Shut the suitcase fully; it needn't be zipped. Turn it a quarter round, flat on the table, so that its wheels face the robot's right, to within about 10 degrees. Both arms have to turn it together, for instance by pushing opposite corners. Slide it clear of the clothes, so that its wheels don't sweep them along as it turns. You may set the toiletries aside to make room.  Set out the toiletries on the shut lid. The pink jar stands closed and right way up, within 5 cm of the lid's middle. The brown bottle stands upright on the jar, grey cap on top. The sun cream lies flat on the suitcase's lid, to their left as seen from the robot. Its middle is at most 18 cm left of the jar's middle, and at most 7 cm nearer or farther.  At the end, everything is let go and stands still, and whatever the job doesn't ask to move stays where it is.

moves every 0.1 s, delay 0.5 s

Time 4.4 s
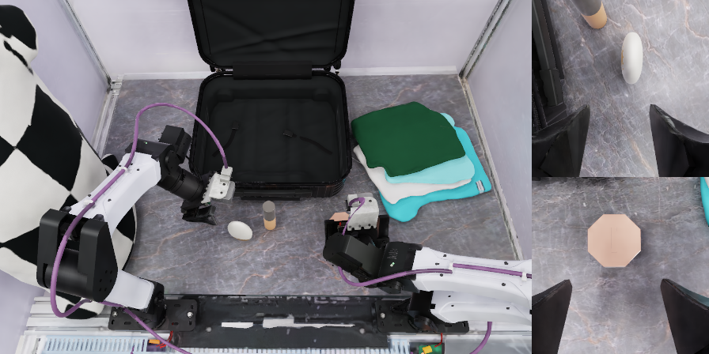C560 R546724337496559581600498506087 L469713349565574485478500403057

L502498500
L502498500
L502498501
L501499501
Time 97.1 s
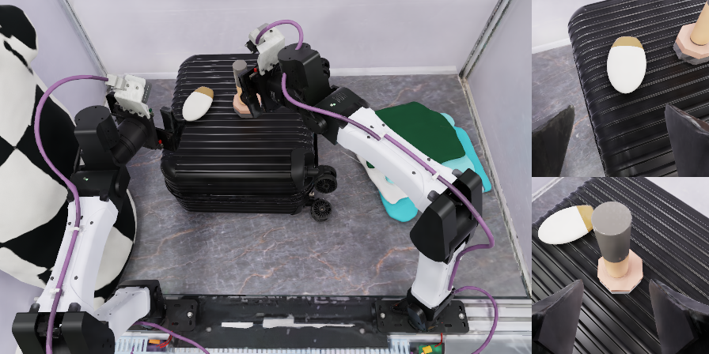C560 R492661399440533572577500564064 L442666386535525590593499464086

R506488494505500504500
R506491494504500504500
R505491495504500503500
R505490495504500504500
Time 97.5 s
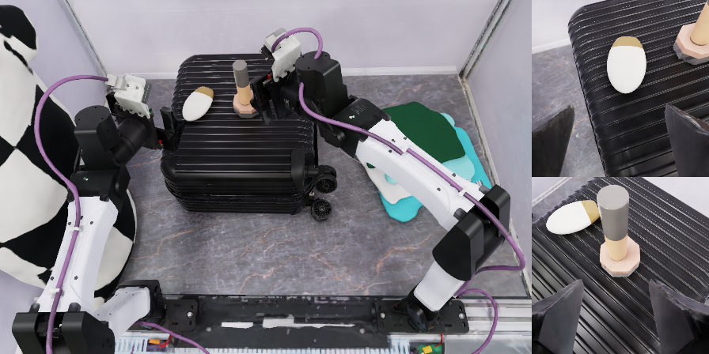C560 R498658392439530573577500564064 L442666386535525590593499464086

R505490496504500504500
R505491496504500503500
R504492497503500503500
R502494499503500503500
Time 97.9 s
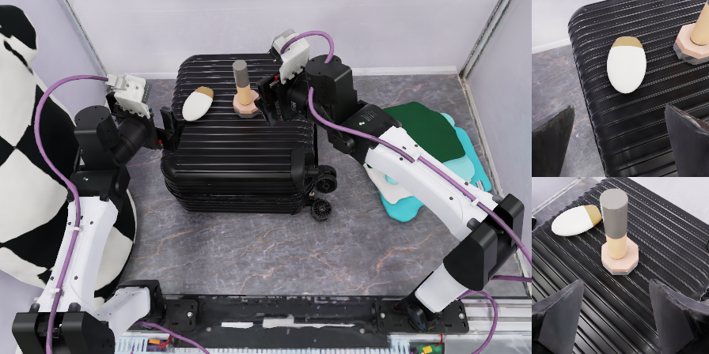C560 R500655389438526574577500564064 L442666386535525590593499464086

R501497500502500502500
hold
R499499502
R499499502
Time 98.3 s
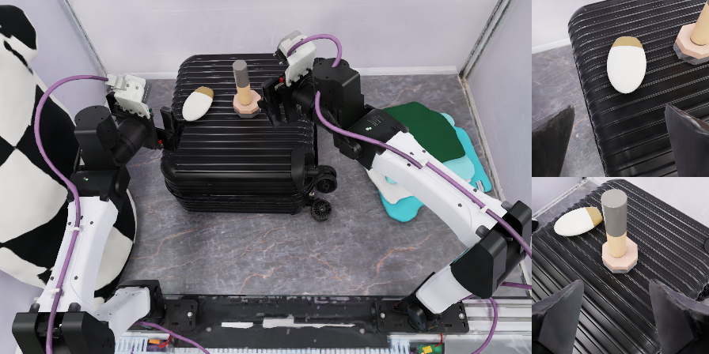C560 R501653388438523575577500564064 L442666386535525590593499464086

R500499502
R500499502
hold
R500498501
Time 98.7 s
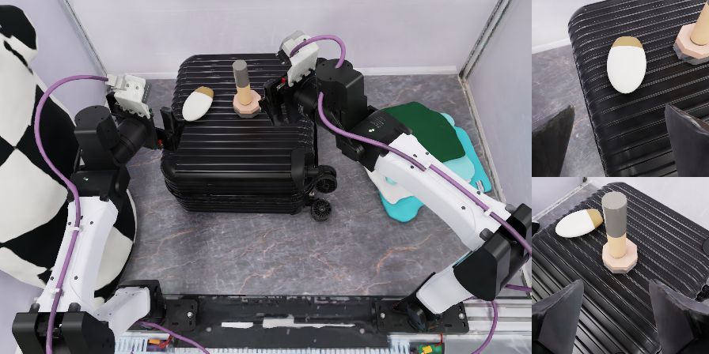C560 R502652387438522575577500564064 L442666386535525590593499464086

hold
hold
hold
hold
hold
